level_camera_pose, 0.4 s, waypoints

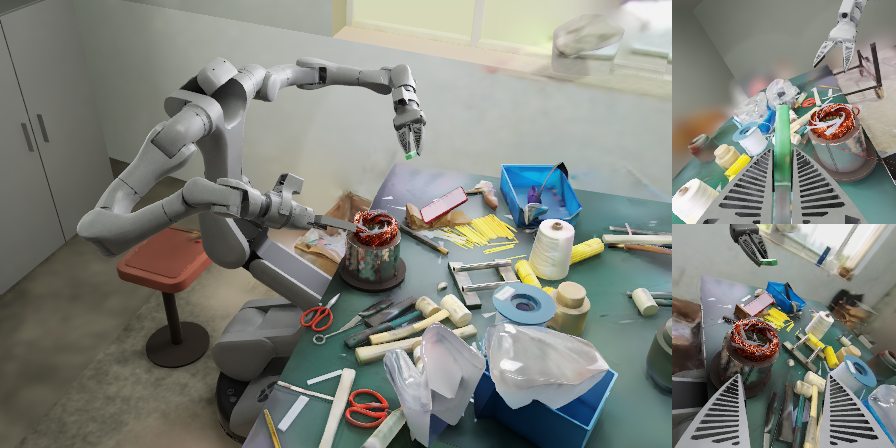R 4 946 1371, 75 53 40, 64 -42 -64, 106. L 239 922 1742, 3 35 -94, -90 41 12, 23. Camera 1226, 0 56 83, 100 0 0
R501737593575553540564458436106 L560731685503535406410541512023

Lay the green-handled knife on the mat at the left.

R501737593575552540564458436108 L575775736529562427405509469000
